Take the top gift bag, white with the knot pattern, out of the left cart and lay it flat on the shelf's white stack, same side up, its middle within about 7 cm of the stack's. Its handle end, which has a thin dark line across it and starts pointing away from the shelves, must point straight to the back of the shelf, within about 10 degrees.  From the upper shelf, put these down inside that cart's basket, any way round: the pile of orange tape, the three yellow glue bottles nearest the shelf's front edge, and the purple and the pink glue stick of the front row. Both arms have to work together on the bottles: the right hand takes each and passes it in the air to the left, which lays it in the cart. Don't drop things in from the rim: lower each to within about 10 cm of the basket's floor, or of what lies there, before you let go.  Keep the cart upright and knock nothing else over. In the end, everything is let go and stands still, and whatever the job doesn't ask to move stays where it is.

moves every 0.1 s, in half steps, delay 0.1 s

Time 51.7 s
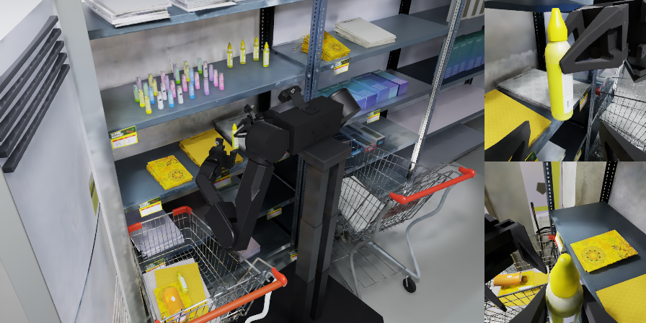C534 R488737651408532477476501597027e592758699 L487747640544500590590501456059e487770529

R502494504
R502496504
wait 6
L514504536
L527506570
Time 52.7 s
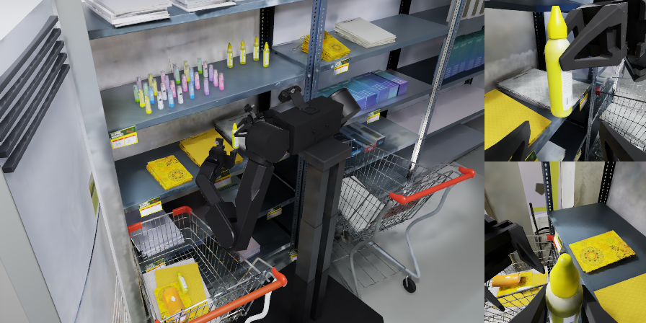C534 R489737652408531478477500597027e592757699 L486748640543501590590501457059e488771531

L542498596
L541488600507504498500
L525490563504504498500
L511490527
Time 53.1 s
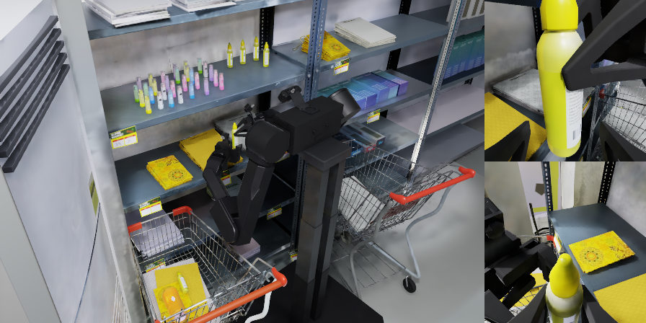C534 R488736652408531478477500597027e592757699 L493750655544501590590500456059e490777543

L502492507
L499492507
L499492507503500503460
L499492507503500503460
